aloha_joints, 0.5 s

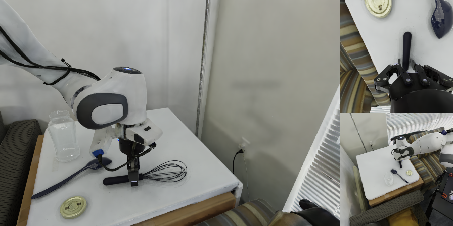R joints 22 61 -27 -87 37 139 25, 684 -26 19, 0 -1 -100, 74 67 -1, 41. Camera 334 -360 492, 76 47 -45, 54 -84 4
[0.377, 1.065, -0.474, -1.524, 0.648, 2.425, 0.432, 0.47]

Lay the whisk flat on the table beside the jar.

[0.370, 1.065, -0.467, -1.522, 0.654, 2.429, 0.429, 0.00]
